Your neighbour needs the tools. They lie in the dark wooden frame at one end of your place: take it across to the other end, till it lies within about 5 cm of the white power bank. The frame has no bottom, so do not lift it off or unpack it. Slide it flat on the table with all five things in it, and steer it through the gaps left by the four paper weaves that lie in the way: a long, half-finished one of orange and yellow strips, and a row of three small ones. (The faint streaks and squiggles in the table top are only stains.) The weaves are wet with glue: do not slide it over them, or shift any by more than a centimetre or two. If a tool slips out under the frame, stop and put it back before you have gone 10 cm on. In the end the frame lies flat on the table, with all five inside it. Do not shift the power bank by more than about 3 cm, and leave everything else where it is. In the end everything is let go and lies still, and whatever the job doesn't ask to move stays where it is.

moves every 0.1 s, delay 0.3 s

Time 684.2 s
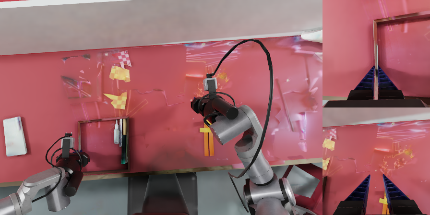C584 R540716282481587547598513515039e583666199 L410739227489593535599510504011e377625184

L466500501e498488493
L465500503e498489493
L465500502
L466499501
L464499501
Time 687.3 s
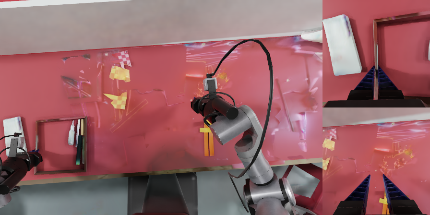C584 R540716282481587547598513515039e583666199 L362739227492593535600507503011e375611183

L494500500
L495500500
L495500500
L496500500
L498501500
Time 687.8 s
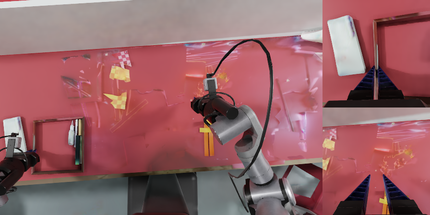C584 R540716282481587547598513515039e583666199 L360739227492593536600508502011e375611182

hold
hold
hold
hold
L500500501500501500514
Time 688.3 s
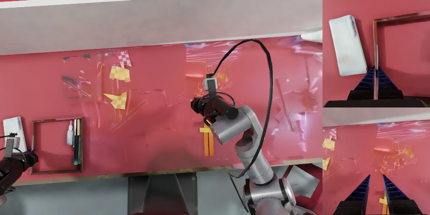C584 R540716282481587547598513515039e583666199 L358739227492593536600508502011e375611182

L500500500500501500512
L500500500500500500507
hold
hold
hold
L500490498
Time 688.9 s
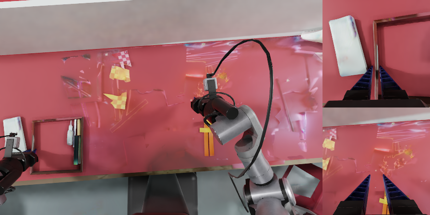C584 R540716282481587547598513515039e583666199 L358739228492593536600508502023e376610182

L500480496
L499466494499500500506
L501457491499500500506
L501453492497500499516
L503475495497501499513
L501493498499500500507
L502501498
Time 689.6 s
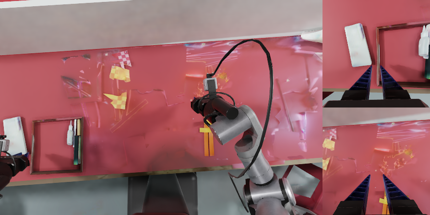C584 R540716282481587547598513515039e583666199 L358724225492594534600508502030e376597182

hold
hold
hold
hold
hold
hold
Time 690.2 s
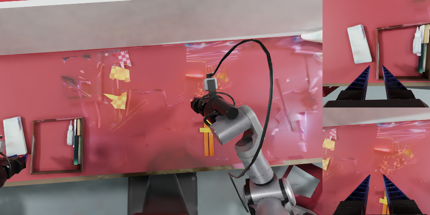C584 R540716282481587547598513515039e583666199 L359720224493594533600507502040e378591183

hold
hold
hold
hold
hold
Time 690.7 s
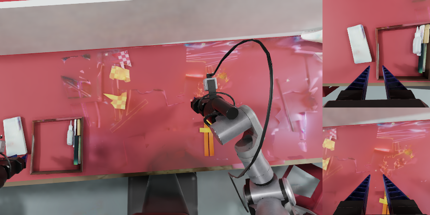C584 R540716282481587547598513515039e583666199 L359720224493594533600507502040e378591183

hold
hold
hold
hold
hold
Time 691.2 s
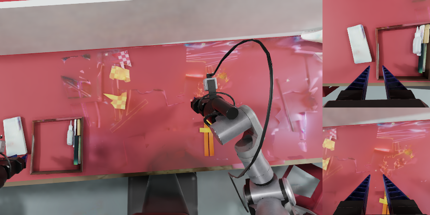C584 R540716282481587547598513515039e583666199 L359720224493594533600507502040e378591183

done
